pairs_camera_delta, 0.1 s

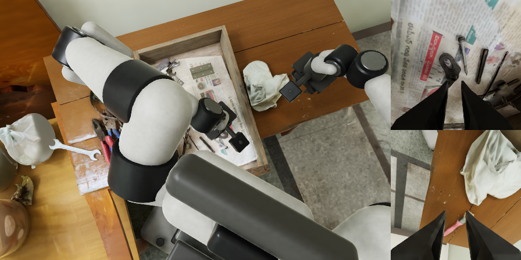R 309 -129 842, 0 25 97, -64 -74 19, 33. L 59 -5 901, -1 26 97, -72 67 -18, 21. Camera 912, 0 -26 -97

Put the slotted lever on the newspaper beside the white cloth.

R: position x=+0 y=+1 z=+1 rotation rx=+0.1 ry=+0.0 rz=+0.4 grip=+1 | L: position x=+0 y=+0 z=+0 rotation rx=+0.1 ry=+0.0 rz=+0.0 grip=+1
